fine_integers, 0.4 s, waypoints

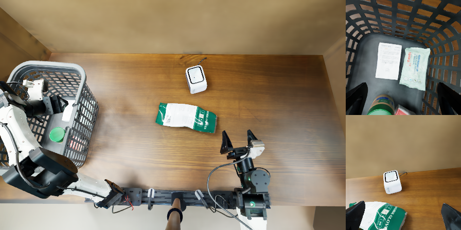R 245 -227 193, 99 13 -3, 12 -98 -18, 102. L 345 506 203, 50 -5 -86, 11 -99 12, 85. Camera 55 7 898, 35 2 -94, 3 -100 -1
24463,-22745,19267,-21117,576,-20234,10200,34543,50607,20282,29444,2088,7884,8487

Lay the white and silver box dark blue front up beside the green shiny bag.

24463,-22746,19269,-21108,576,-20248,10200,35051,53484,9801,30928,-76,6961,9022
